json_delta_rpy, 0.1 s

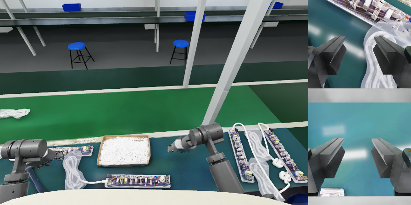R 517 -129 91, 34 5 -94, 1 -100 -4, 38. L 445 519 90, 30 17 -94, 54 -84 2, 40. Base. Camera 117 -1 852, 71 0 -70, 1 -100 1

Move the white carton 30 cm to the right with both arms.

{"right": {"position": {"x": 5.3, "y": 19.7, "z": 0.2}, "rotation": {"roll": 0.3, "pitch": -0.5, "yaw": 0.2}}, "left": {"position": {"x": 11.4, "y": -21.4, "z": -0.5}, "rotation": {"roll": -0.3, "pitch": 0.0, "yaw": -3.5}, "grip": 0.54}}
